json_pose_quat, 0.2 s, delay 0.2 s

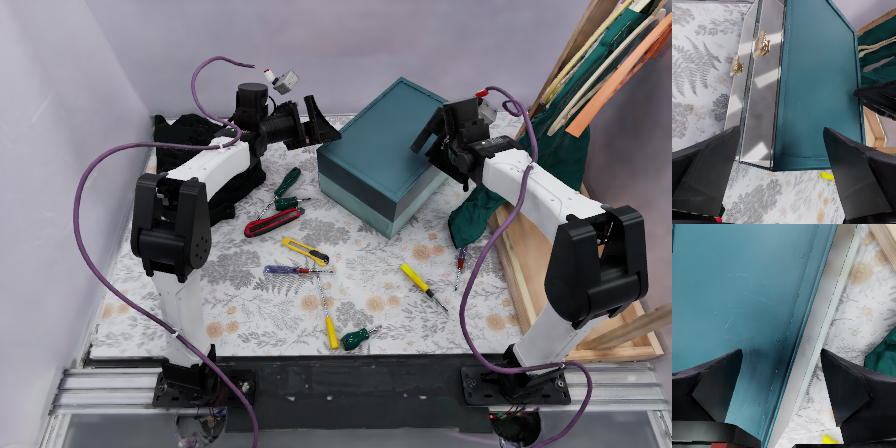R 461 -180 168, 75 0 -66, -37 -82 -43, 85. L 519 65 179, 54 -76 -35, -45 -61 65, 85. Camera -129 20 853, 52 2 -85, 0 -100 -3
{"right": {"position": [0.461, -0.180, 0.168], "rotation": [0.124, -0.868, 0.272, -0.396], "gripper": 0.085}, "left": {"position": [0.519, 0.065, 0.179], "rotation": [0.433, 0.818, -0.076, 0.370], "gripper": 0.085}}

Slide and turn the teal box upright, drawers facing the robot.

{"right": {"position": [0.467, -0.185, 0.175], "rotation": [0.123, -0.857, 0.280, -0.415]}}
